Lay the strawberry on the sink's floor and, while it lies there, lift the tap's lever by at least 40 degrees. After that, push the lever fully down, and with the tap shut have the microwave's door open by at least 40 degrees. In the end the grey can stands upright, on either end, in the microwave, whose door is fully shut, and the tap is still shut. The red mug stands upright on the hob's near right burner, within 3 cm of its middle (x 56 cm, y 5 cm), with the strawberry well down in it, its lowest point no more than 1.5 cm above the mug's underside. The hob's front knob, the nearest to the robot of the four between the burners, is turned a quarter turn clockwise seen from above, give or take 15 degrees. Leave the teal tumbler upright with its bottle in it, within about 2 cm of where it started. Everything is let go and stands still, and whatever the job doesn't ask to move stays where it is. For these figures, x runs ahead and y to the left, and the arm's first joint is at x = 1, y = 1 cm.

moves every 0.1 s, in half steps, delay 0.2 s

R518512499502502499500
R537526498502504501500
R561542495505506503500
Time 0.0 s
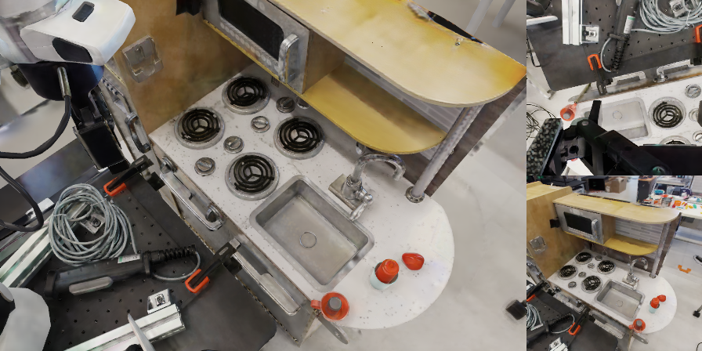C560 R452614324504600492453509588087e361527251

R581554491503506503500
R590562488504506505500
R597564489502506506477
R597562491502506506477
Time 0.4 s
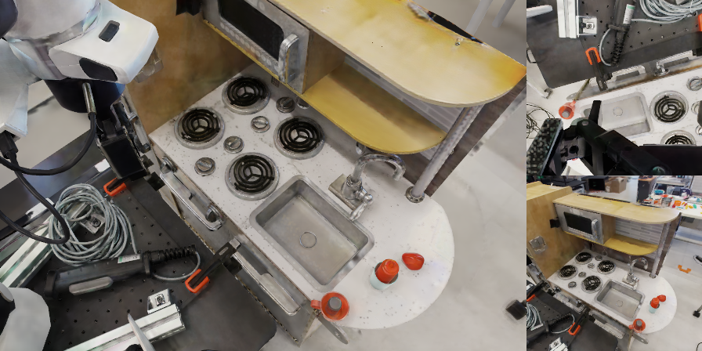C560 R458619324504600495456506590087e365524254

R600558492501506504479
R579540494
R581540493501502502500
R585540492501504502500
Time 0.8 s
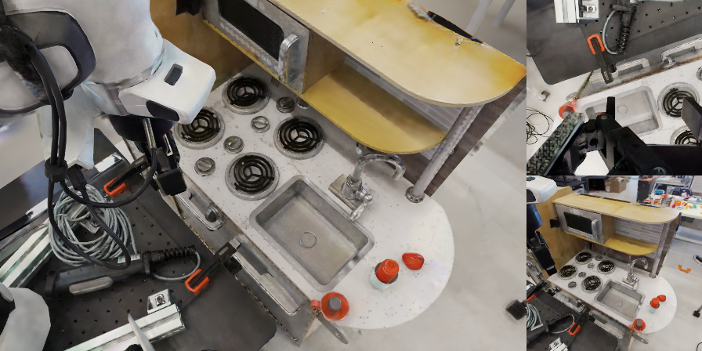C560 R470628323501600498460502592064e376517263

R595544491502504501500
R580536489
R585540490500502500500
R587544492500504500500
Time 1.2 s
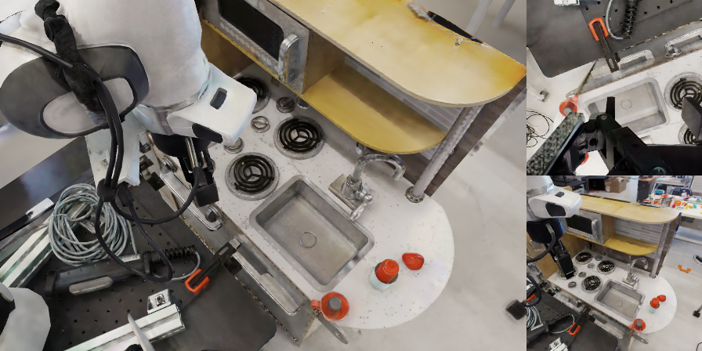C560 R479634322500600500463500593064e387514269

R595548491500504500500
R579538492
R585542490501504502500
R590542493502504501500
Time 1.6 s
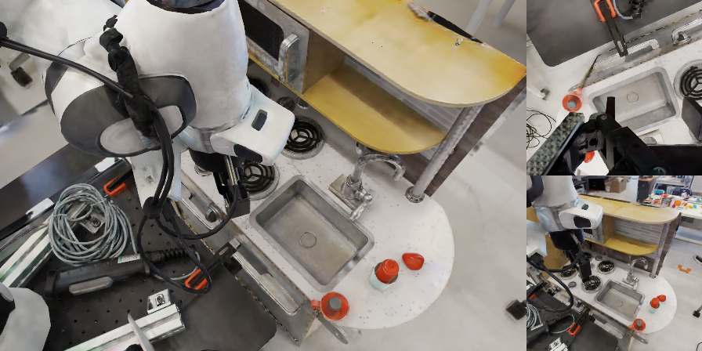C560 R490640321500600501465499594064e399513275

R598546493504506501500
R580538496504504501500
R582542497504506501500
R585542498504506501500
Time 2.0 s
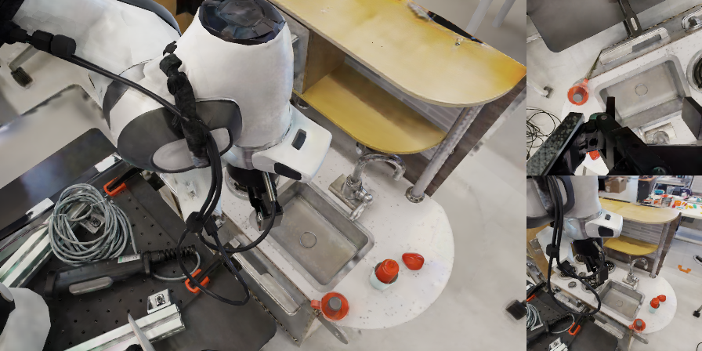C560 R500646319500600501468499595064e410514281

R593544498506506500500
R579536498504506501500
R584540495504506499500
R588542495504506499500
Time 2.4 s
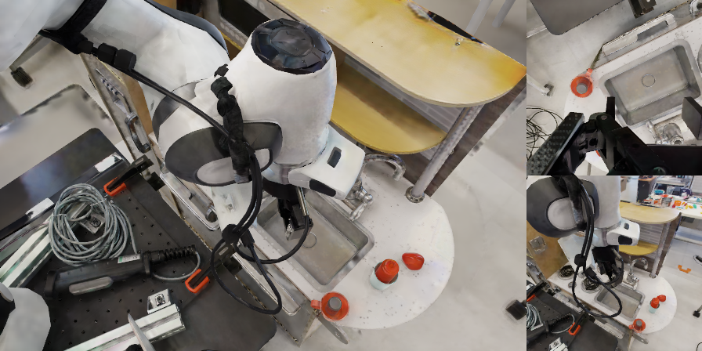C560 R510652319500600502471498596064e421517286

R596544495506506498500
R580536498506506498500
R582540497506506498500
R585544498506508498500
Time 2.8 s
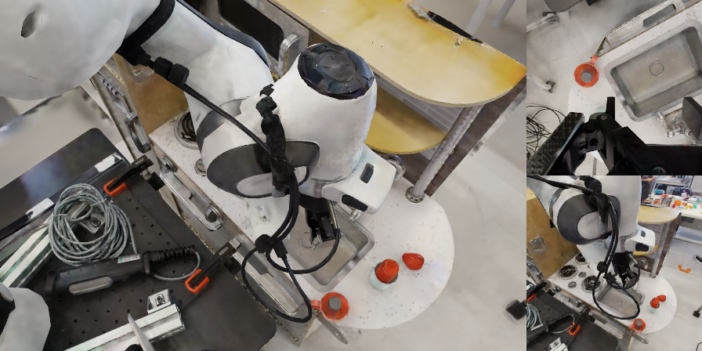C560 R521657317501600502474498596064e430521289

R594548500506508498500
R579540500504506499500
R582546503506506500500
R585550505506508500500
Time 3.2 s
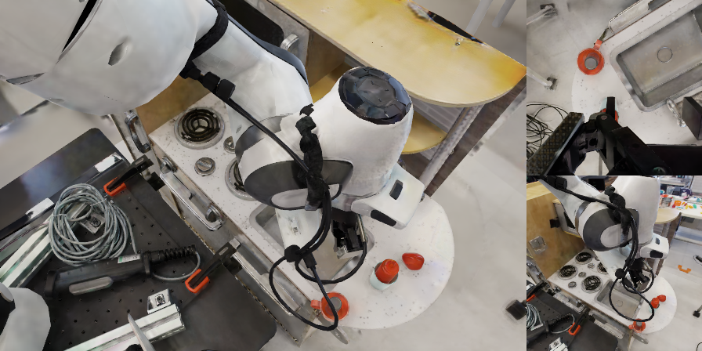C560 R531663316501600503478497597064e439526292

R592554507508510500500
R577546507508508500500
R577550509508508500500
R578554511509508502500
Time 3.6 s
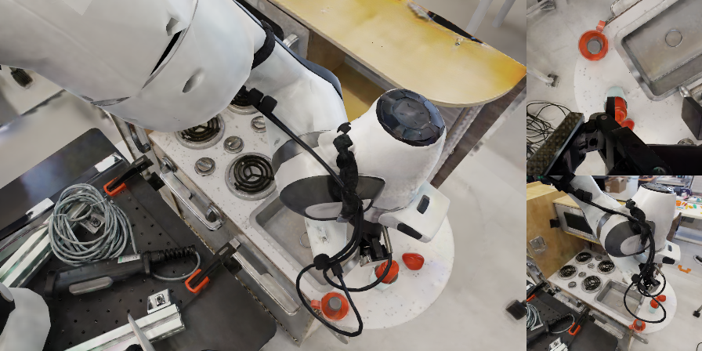C560 R541669315502600504482496598064e448533295

R585558513511510501500
R570548513509508502500
R572554512509510502500
R573558514509510504500
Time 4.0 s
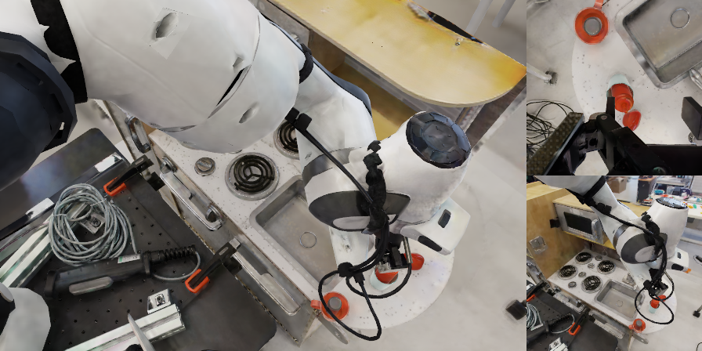C560 R551677315503600506486495599064e456541296

R578562517511514503500
R565550517509512504500
R567556516512514505500
R568560520512516505500
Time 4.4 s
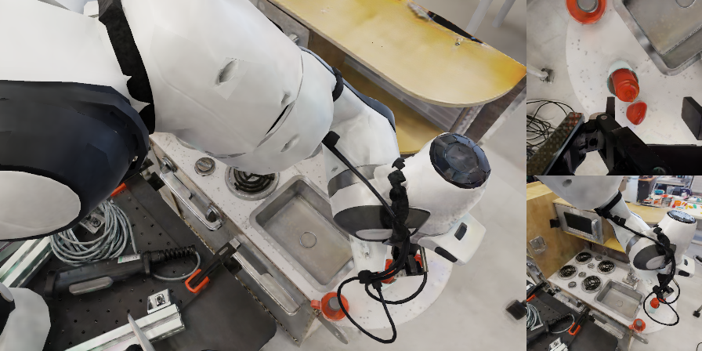C560 R559685316503600508490493599064e463551297

R573564523512518505500
R564554519511514503500
R560552520511514503500
R554546520511514503500
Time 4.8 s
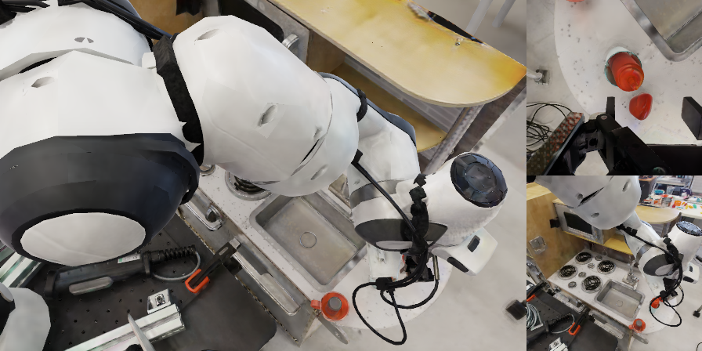C560 R567693317502599510496490599064e469561297

R549540519512514505500
R545534518510512505500
R536524517509510504500
R534520515509508502500
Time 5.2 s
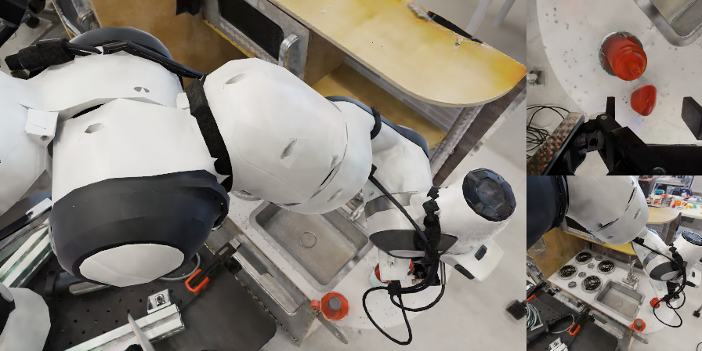C560 R573700318502599512501488599064e473571296

R529516514509508502500
R525514514509508504500
R523514514509508504500
R520512513507508504500
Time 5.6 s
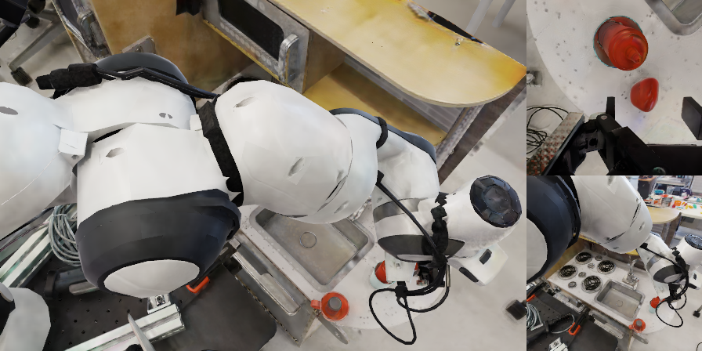C560 R577704319502599514503486599064e475578296

R520512513507508502500
R520512513507508502500
R518508511507506502500
R513504511507506502500
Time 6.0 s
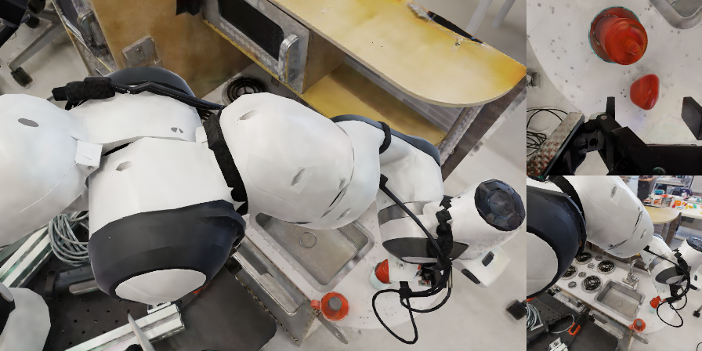C560 R579706319502599514505486599064e476582296

R511500509507504502500
R509498508507504502500
R507496508507504504500
R506496507507504504500
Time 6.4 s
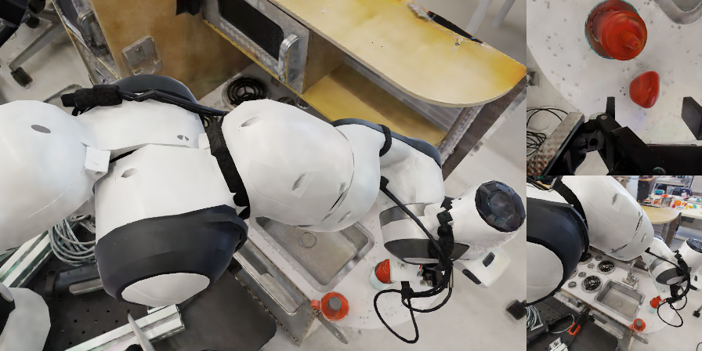C560 R580707320502599515505485599064e476584296

R506496507505504503500
R505500503
R503502503
R499502502
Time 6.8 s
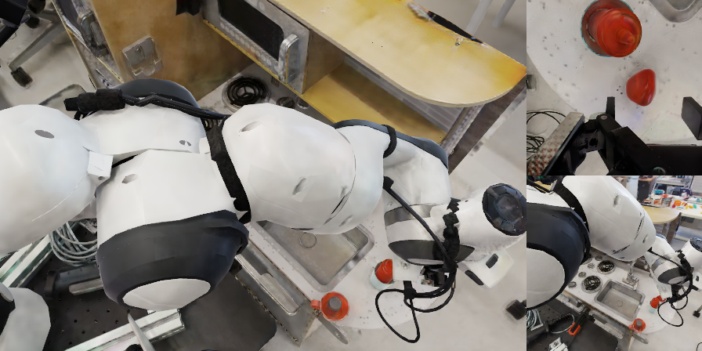C560 R581706320501599517507483598064e477585295

hold
hold
hold
hold
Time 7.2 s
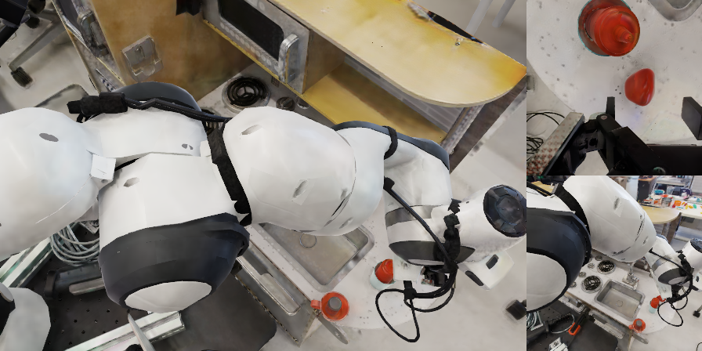C560 R581707321501598518508482598064e477586295

R501518504
R504540507
R505556511
R507564510
R509560510
R513550509
R513538509
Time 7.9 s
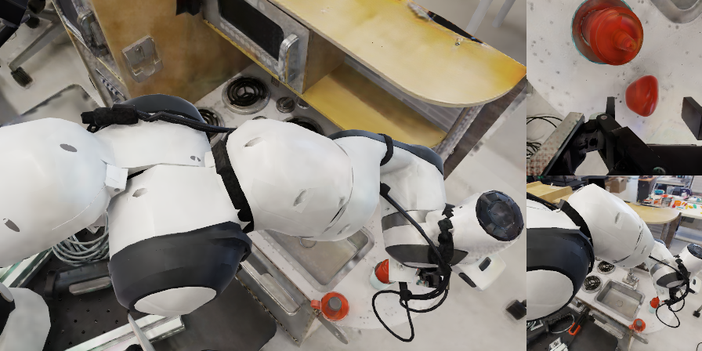C560 R580713322500598518508482598064e477591295

R512528507
R510522505
R509520504
R507516502
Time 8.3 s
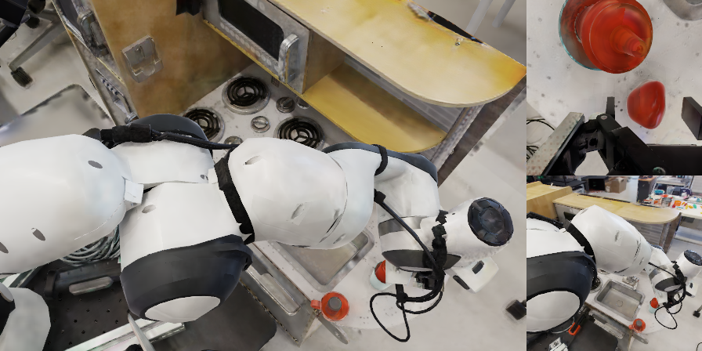C560 R581719323501598518508482598064e477599295

R507516502
R507518502
R504514501
R504510499
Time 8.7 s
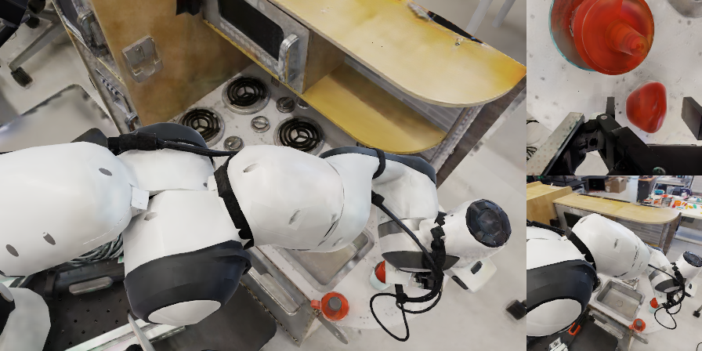C560 R582722324501598518508482598064e477602295

R503506497
R503502497
R503500497498500499460
R503502497498500499460
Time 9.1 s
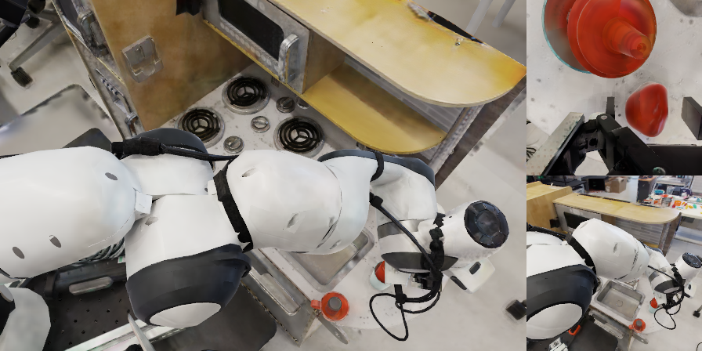C560 R582723324501598518508482598064e477605295

R501502496498500499460
R501502496498500499460
R501502496498500499468
R501502496498500499468
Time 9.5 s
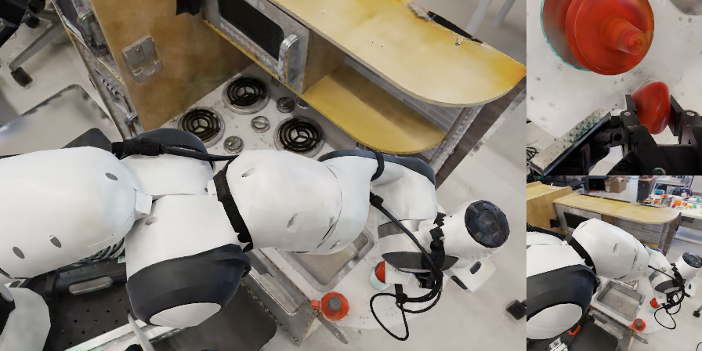C560 R582723324501598519509481598032e477605295

R501502496498500499468
R501502496
R501502498
hold
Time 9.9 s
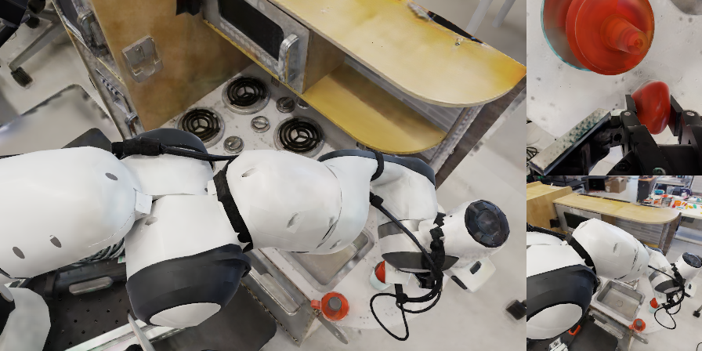C560 R582723324501598518509482598032e477605295

hold
hold
hold
hold
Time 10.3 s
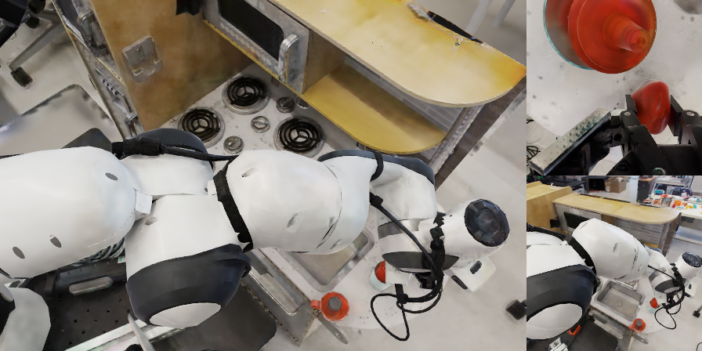C560 R583723324502598518509482598032e477604295

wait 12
R498480501
R496456501
R484416509502490499490
R468376518502480499490
R442360531505466496490
R418356540507454494490
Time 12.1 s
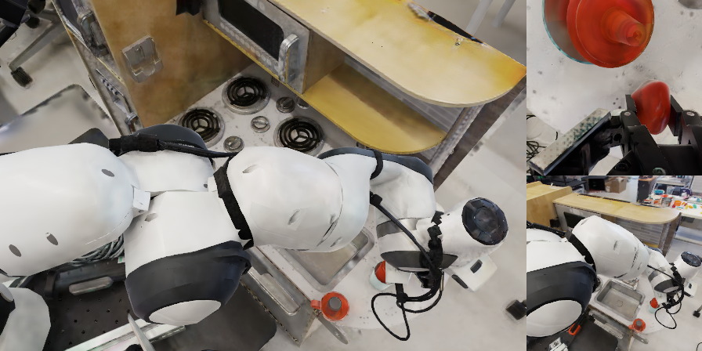C560 R584721324504598517508482598032e477601296

R398380544505450494490
R386402545502450493490
R397426534500458494490
R401456533498462492490
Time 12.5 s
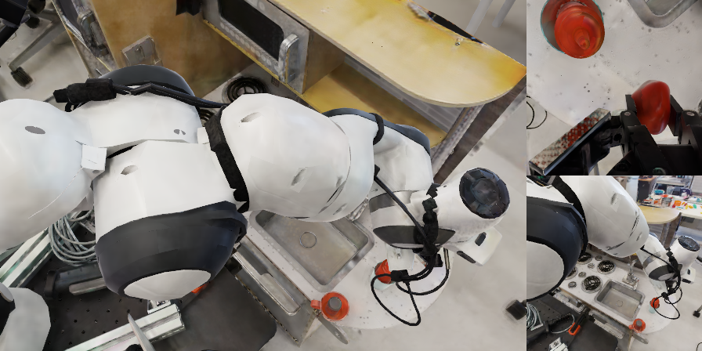C560 R578705331506598521488480597032e475581297

R404476534495466491490
R403490538492466488490
R425490530493474492490
R424498518492472494490
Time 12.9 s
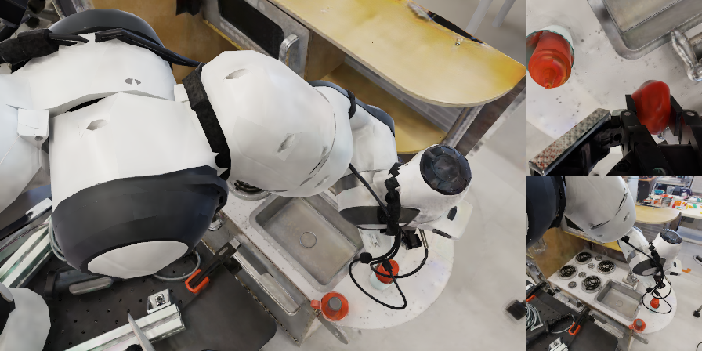C560 R565702338507597521471482594032e472568298

R423504508489470497490
R418512499486466496490
R434504496489474497490
R432508495487474498490
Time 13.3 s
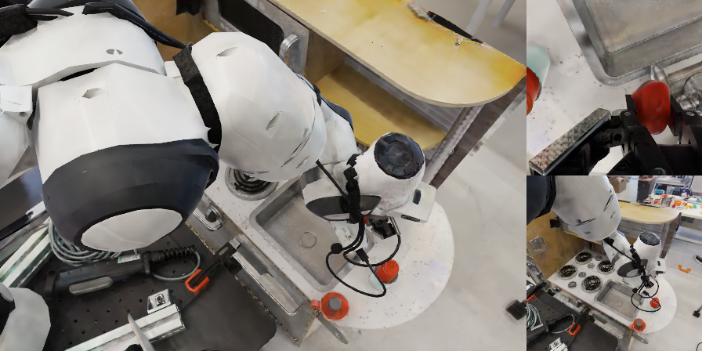C560 R555706343508598518459487590032e470566302

R431512491485472500490
R424518489483468499490
R440510488487474499490
R447522488489476499490
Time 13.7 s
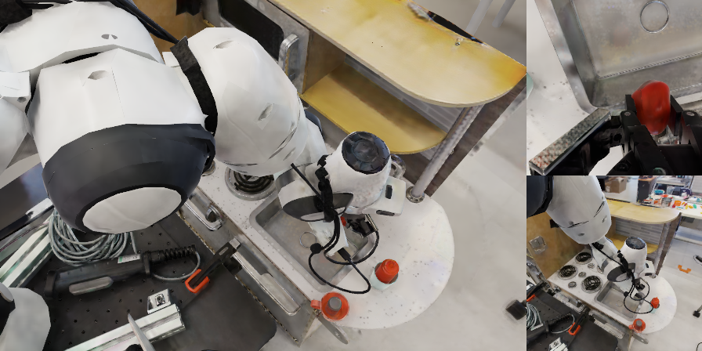C560 R544713344507599513448492585032e469565305

R453534489489476499490
R463534488489480499490
R474554489491482498490
R485564492493486498490
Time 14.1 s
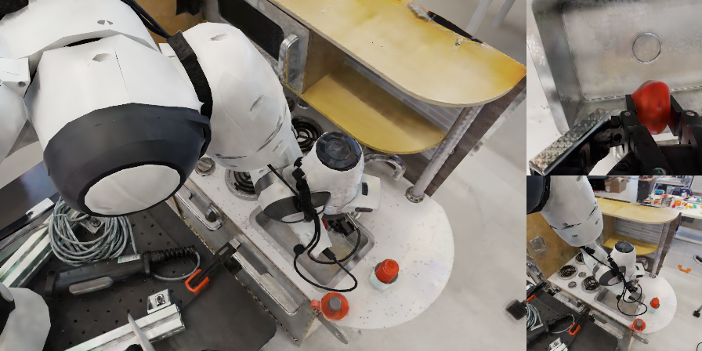C560 R535718344506599509439496579032e468566308

R496552493495490497490
R508552493495492497490
R518546497498494499490
R522542498498494499490
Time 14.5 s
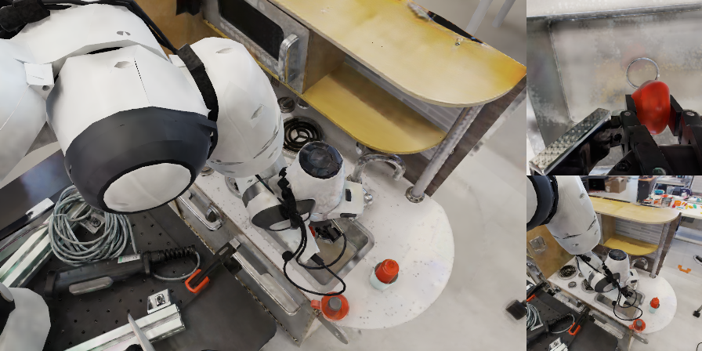C560 R530727343506600507436498576032e468571311

R523534500499494498490
R523530500499494498490
R522524498
R520520498
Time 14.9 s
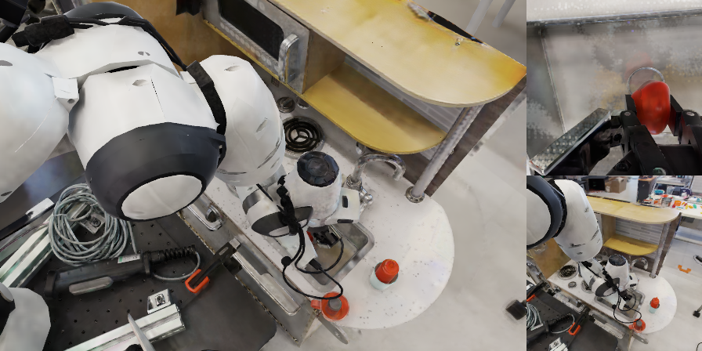C560 R529734343505600506435499576032e470577312

R520518498
R520514498
R520512496
R520512496
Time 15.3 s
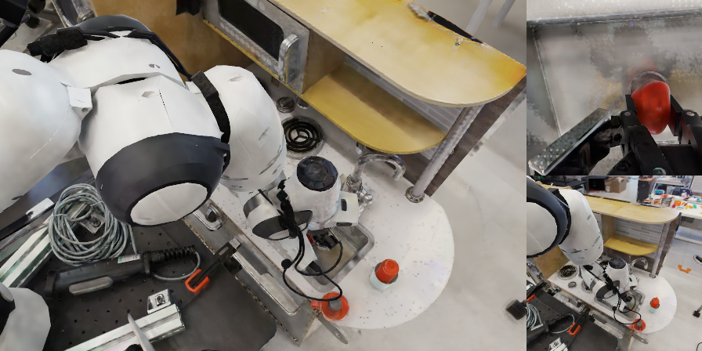C560 R530738343505600506435499576032e470581312

R520508496
R520504496
R518502497
R515502496
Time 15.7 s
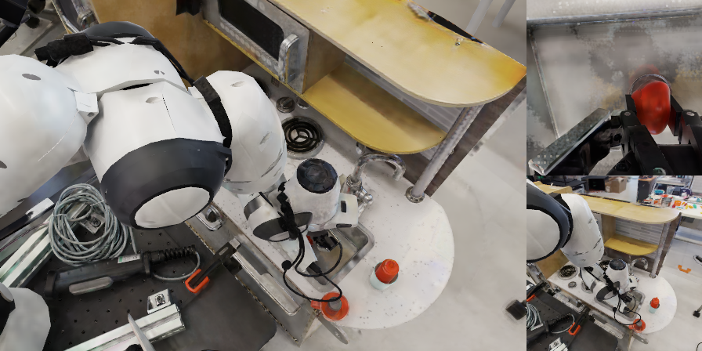C560 R530739343506600506435499576032e470583312

R515502496
R513502496
R509502495498498501522
R505502494498500501522
